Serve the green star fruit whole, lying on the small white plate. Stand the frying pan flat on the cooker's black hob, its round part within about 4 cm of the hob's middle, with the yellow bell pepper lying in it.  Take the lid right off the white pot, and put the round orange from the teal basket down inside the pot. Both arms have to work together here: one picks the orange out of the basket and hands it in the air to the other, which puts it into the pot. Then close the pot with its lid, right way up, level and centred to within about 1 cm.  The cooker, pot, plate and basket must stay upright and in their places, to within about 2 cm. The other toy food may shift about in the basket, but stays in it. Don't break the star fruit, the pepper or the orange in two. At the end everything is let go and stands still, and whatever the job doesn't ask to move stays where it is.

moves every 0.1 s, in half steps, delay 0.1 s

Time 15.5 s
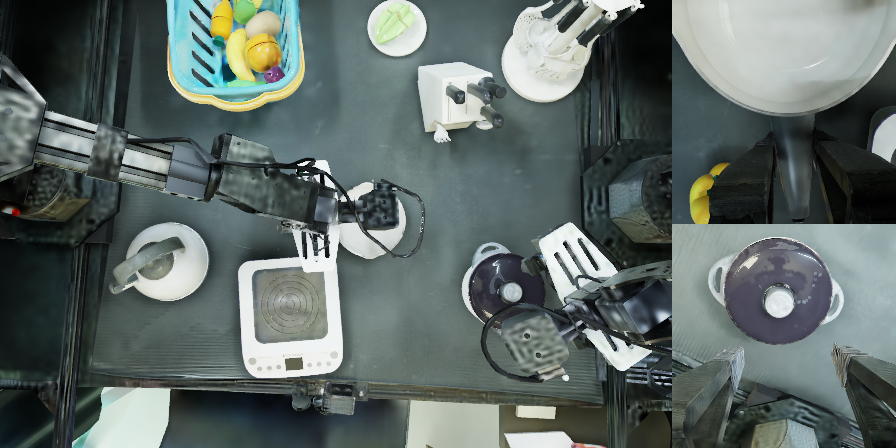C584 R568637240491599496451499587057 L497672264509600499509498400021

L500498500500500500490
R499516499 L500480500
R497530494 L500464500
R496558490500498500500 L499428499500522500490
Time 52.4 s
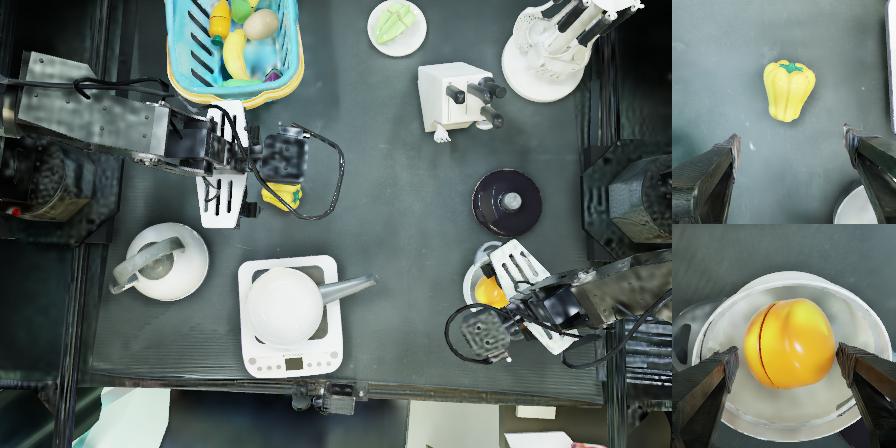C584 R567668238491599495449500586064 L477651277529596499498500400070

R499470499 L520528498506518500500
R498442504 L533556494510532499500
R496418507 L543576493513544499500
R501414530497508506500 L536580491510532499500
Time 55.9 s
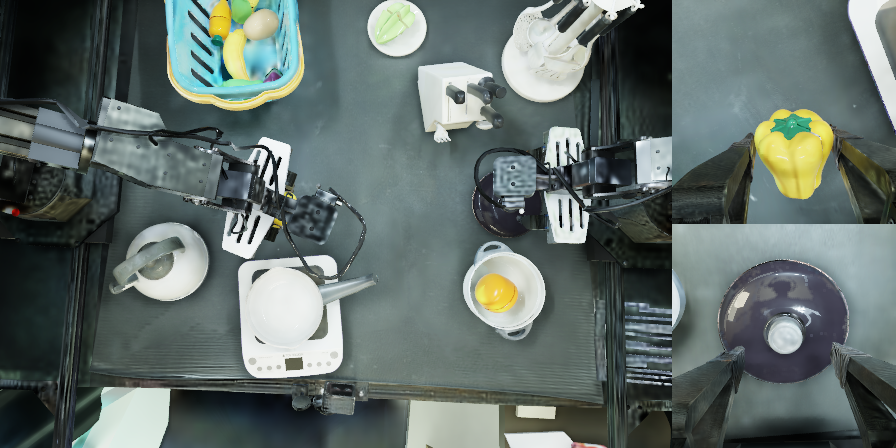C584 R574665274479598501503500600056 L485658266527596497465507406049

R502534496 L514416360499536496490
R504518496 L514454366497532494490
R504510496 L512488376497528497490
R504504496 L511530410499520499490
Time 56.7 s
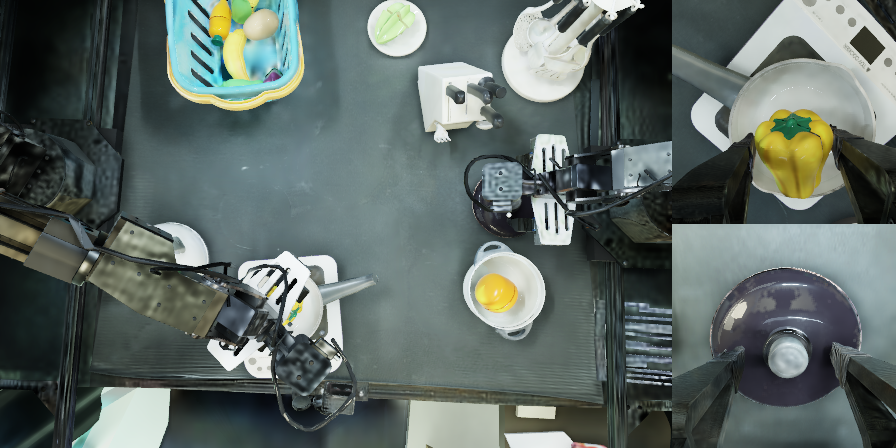C584 R573670274479598501502500600056 L487657233526596488438507422049

R503502497 L501530499
L501514499
L501506499
hold
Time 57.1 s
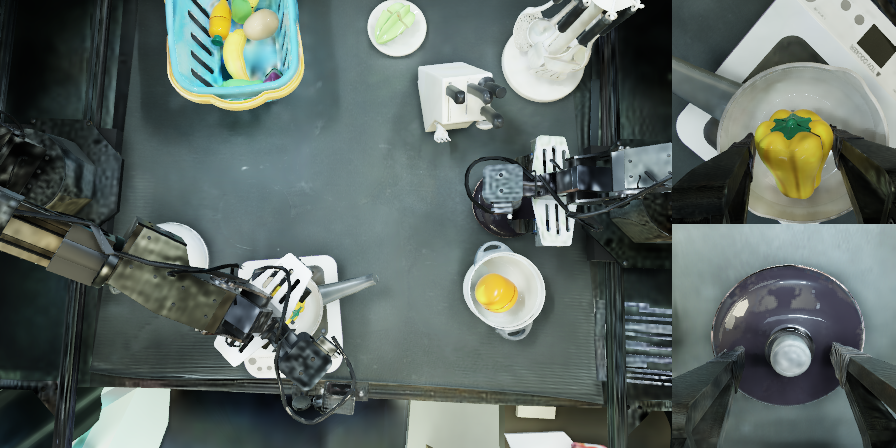C584 R573671273479598501502500600056 L488662232526596488437507422049

hold
hold
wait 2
R500500500500500500460 L501498499500500500514
R500498500500500500460 L500498500500500500511
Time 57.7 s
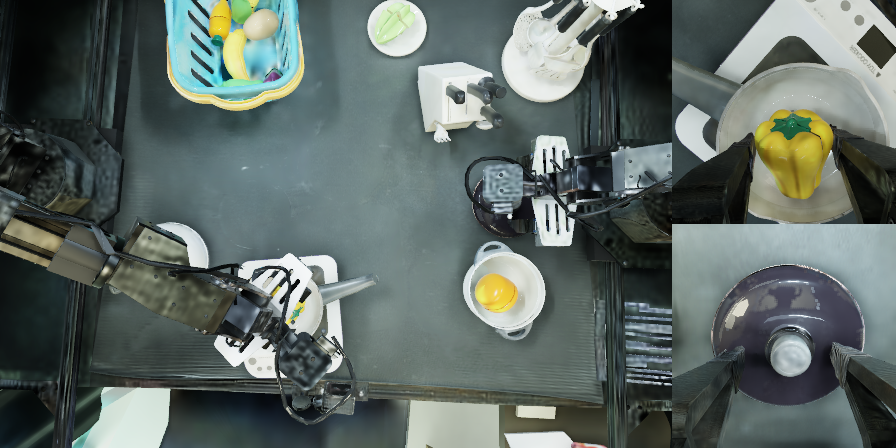C584 R573671273479598501502500600049 L488662232526596487437507422050

R500500500500500500471 L500498500500500500507
R500500500500500500487
R500500500500500500487
R500500500500500500487
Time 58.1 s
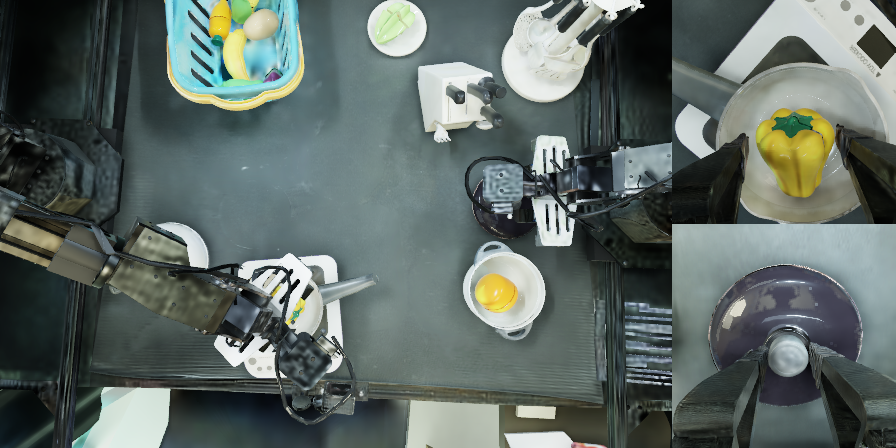C584 R573671273479598501502500600026 L487662232526596487437507422059

R500482500 L500482500
R500464500 L500466500
R496430493500490500490 L503428497
R488400487500480503490 L507394496
R480396458500468503490 L507388496
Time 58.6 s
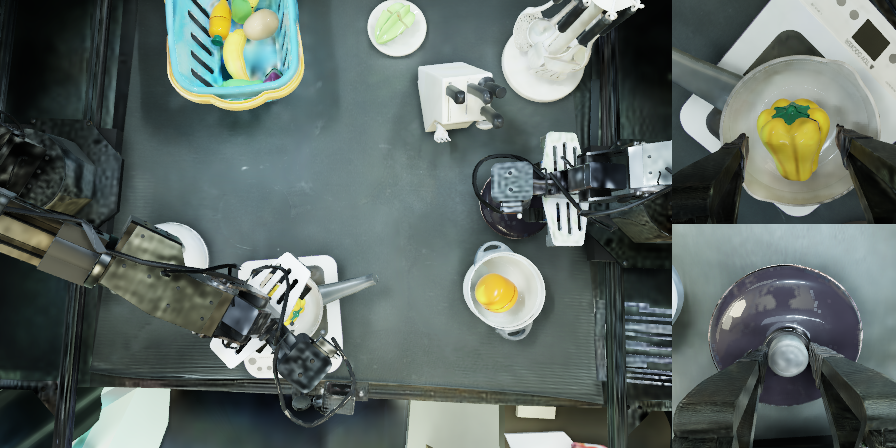C584 R575664273481598500499500600026 L487657233524596489437506422059

R478402436500460503490 L506394495
R472430397500448503490 L504416496
R466454373500442503490 L504436496
R464482369500448503490 L504460496
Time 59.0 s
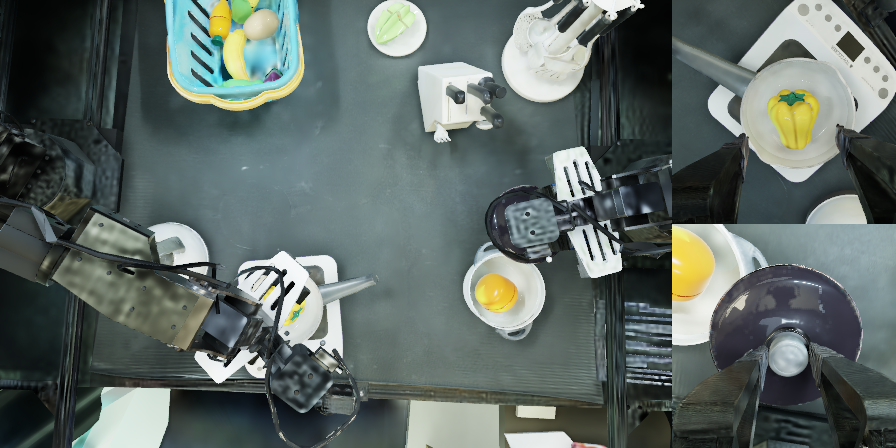C584 R572650260481598495473500596026 L487643232524596488437507422059

R468502379501458501490 L504474496
R473520413500474503490 L504480496
R476532440498486504490 L504480496
R480528470 L506480497
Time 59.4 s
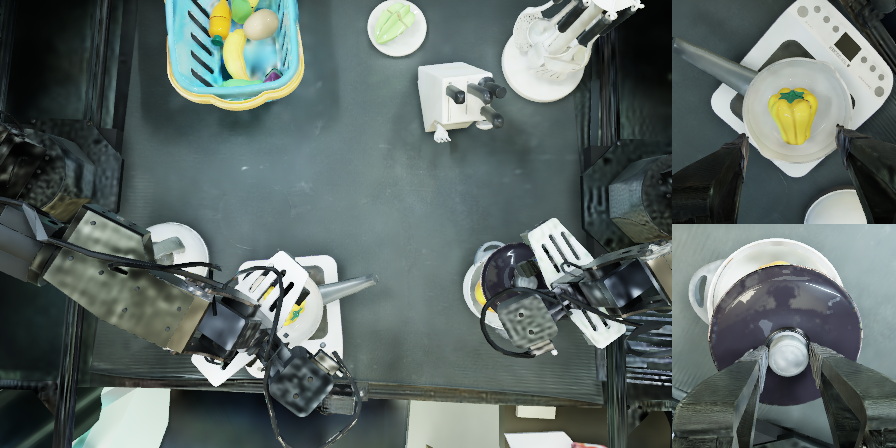C584 R570652241484598491451500587026 L487641232524596488437507422059

R485522487 L504486499
R492512497 L503492500
R494506500
hold
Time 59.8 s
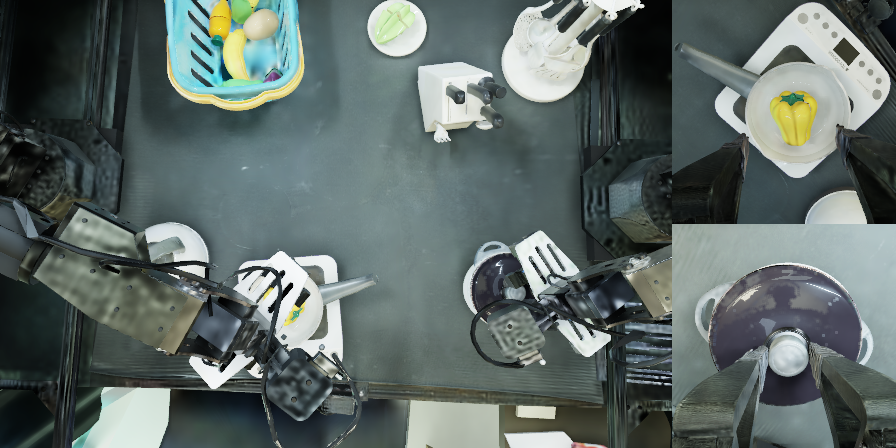C584 R568655238482598490450500587026 L488639232526596488437507422059

hold
hold
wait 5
R499498501500500500521
R499498499500500500521
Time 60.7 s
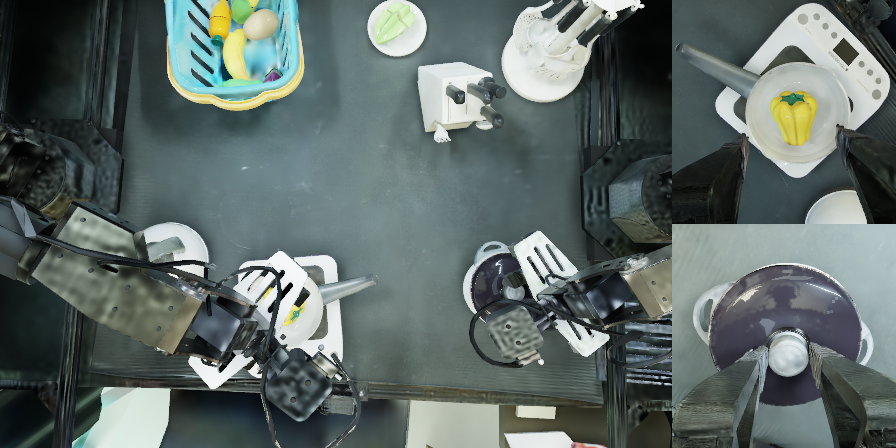C584 R567656238482598490450500587028 L488638232526596487437507422059

R499498499500500500515
hold
hold
hold
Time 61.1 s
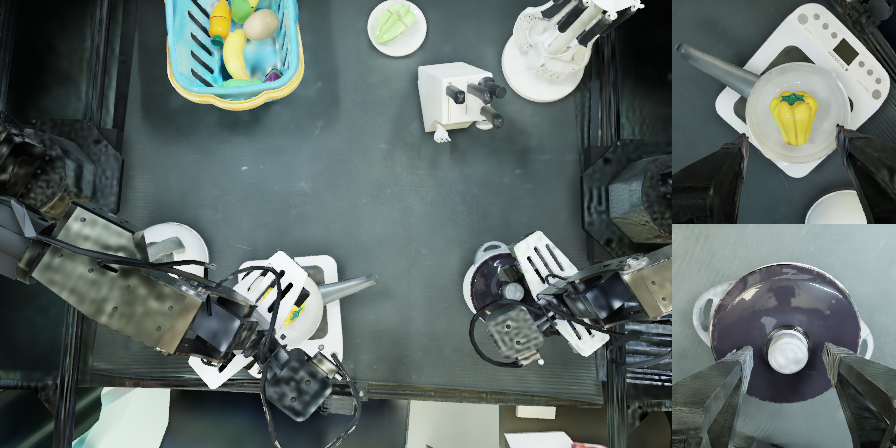C584 R567656238482598490450500587045 L488638232526596487437507422059

hold
R500482500
R500466500
R500432500
R497406500
R499402501
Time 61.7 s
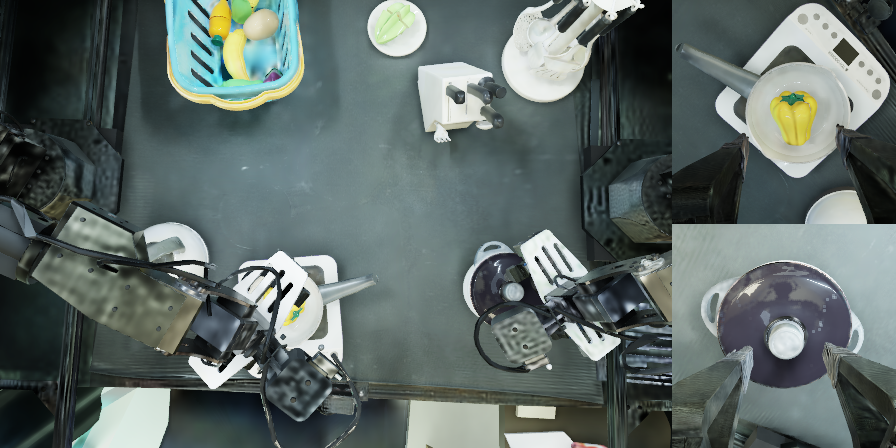C584 R567649238483598491450500587045 L488638232526596487437507422059

R500408500
R500430500
R500450500
R500472500
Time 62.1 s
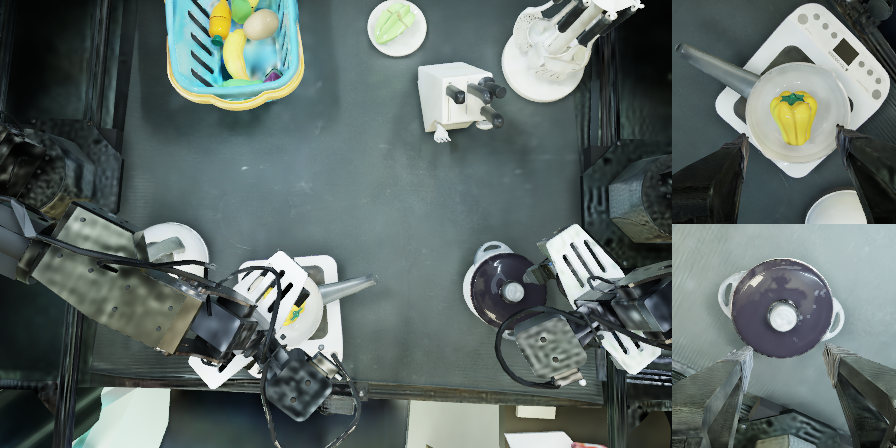C584 R567635238483598490450500587045 L488638232526596487437507422059

R500486500
R499492499
R499494499
R499496499
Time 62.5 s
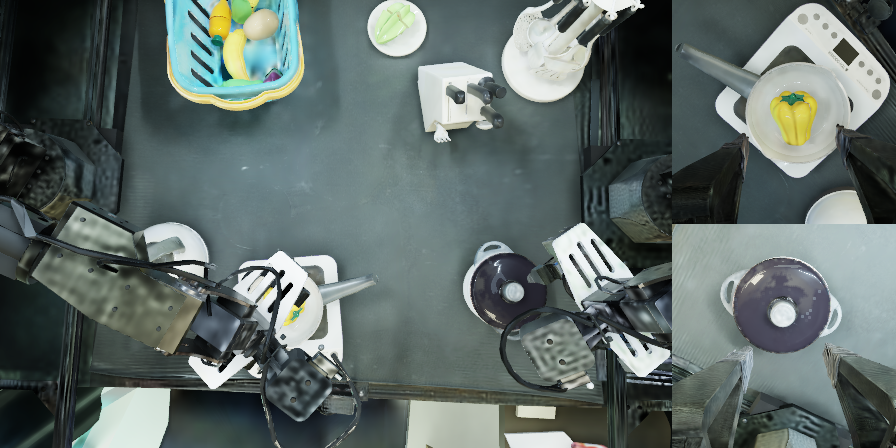C584 R567633238483598490450500587045 L488638232526596487437507422059

hold
hold
hold
hold
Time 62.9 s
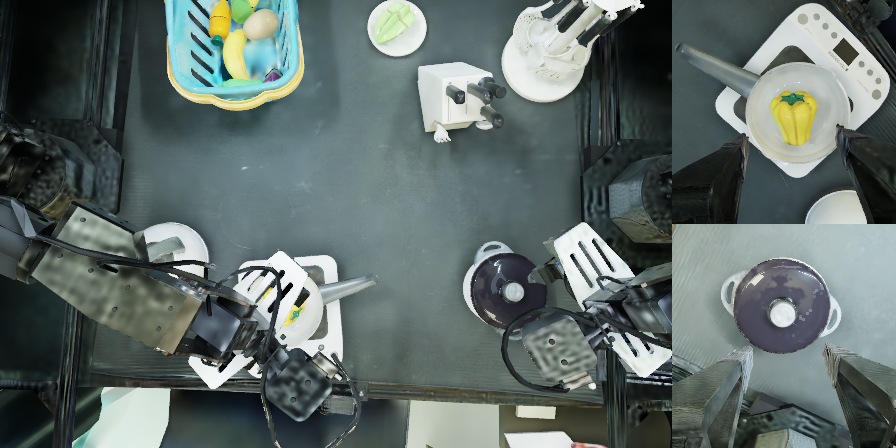C584 R567632238482598490450500587045 L488638232526596487437507422059

hold
hold
hold
hold
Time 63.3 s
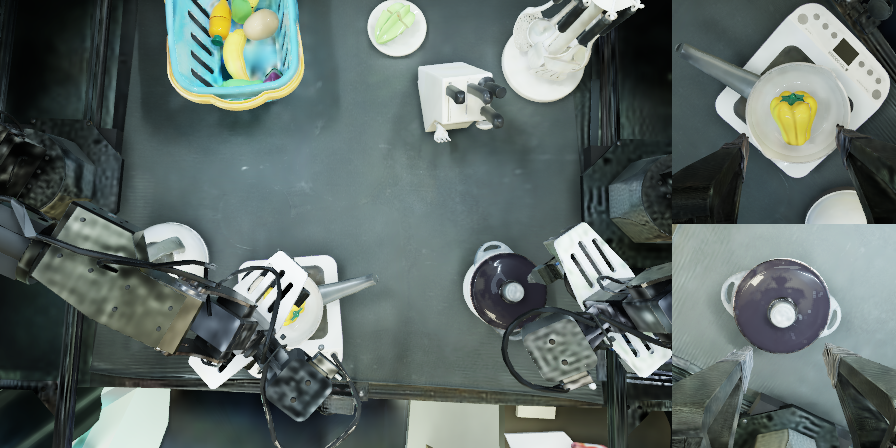C584 R567632238482598490450500587045 L488638232526596487437507422059

hold
hold
hold
hold
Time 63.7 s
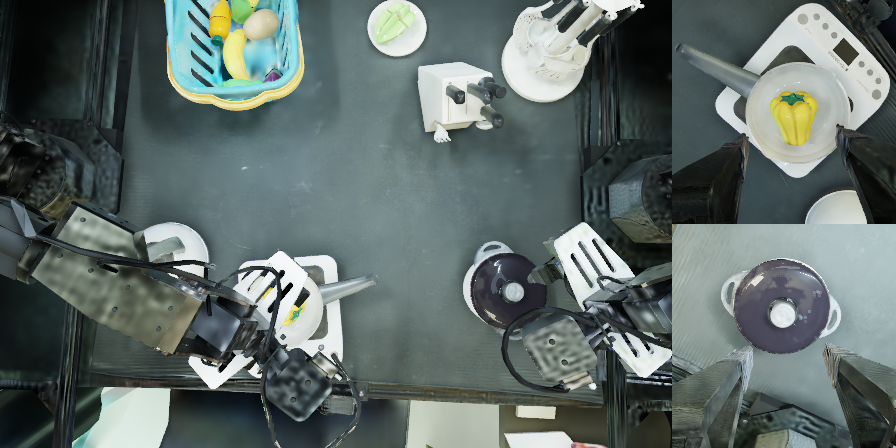C584 R567632238482598490450500587045 L488638232526596487437507422059

hold
hold
hold
hold
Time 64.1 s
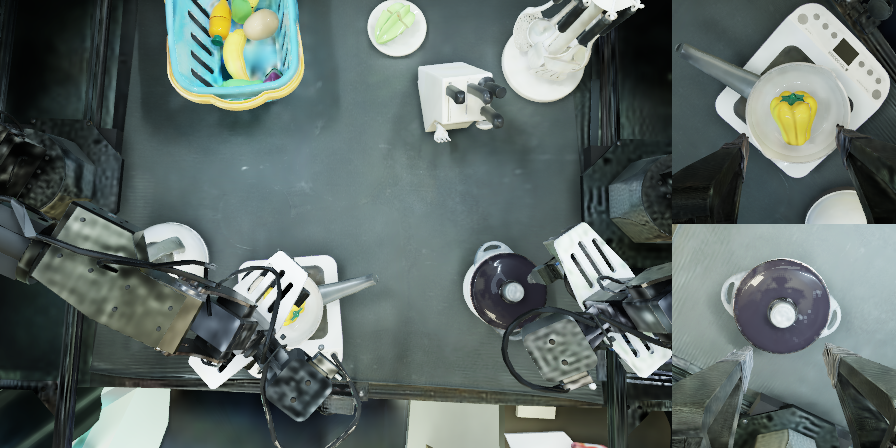C584 R567632238482598490450500587045 L488638232526596487437507422059

done
